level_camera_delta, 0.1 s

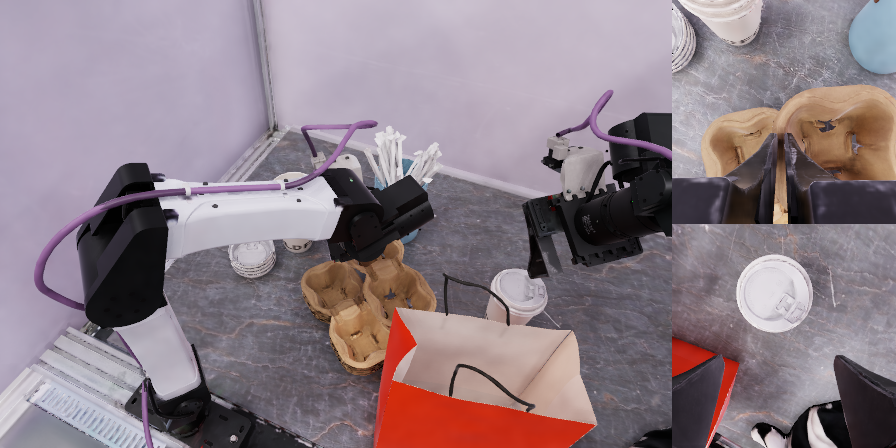R 325 503 383, -12 86 49, 96 -1 26, 85. L 13 570 477, -18 63 75, 96 -7 28, 6. Camera 733, 0 74 67, 100 0 0

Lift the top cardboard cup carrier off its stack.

R501469462505481503501 L542502510499512496494
